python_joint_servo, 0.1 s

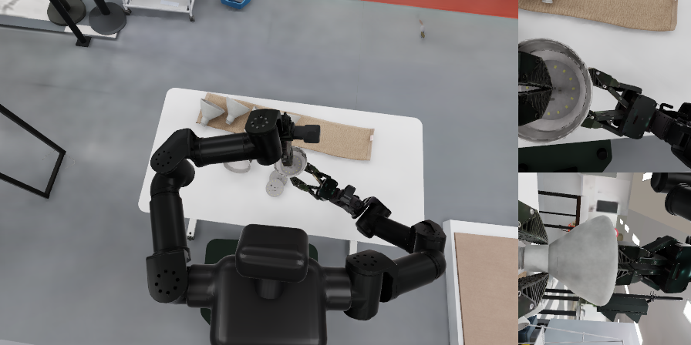R joints -38 -62 90 -92 -49 -57 12, 400 -97 223, 47 87 16, 87 -48 8, 35. L joints -90 13 -77 -100 22 79 -73, 408 -79 281, -12 -29 -95, -99 14 8, 0. Camera 13 33 1354, 31 -1 -95, 2 -100 1
right.servo_j([-0.671, -1.084, 1.567, -1.611, -0.854, -0.990, 0.208])
right.gripper.move(0.035)
left.servo_j([-1.574, 0.231, -1.337, -1.752, 0.382, 1.381, -1.274])
left.gripper.move(0.000)

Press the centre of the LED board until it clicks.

right.servo_j([-0.667, -1.087, 1.572, -1.605, -0.858, -0.977, 0.206])
right.gripper.move(0.000)
left.servo_j([-1.655, 0.259, -1.340, -1.751, 0.439, 1.373, -1.303])
left.gripper.move(0.032)
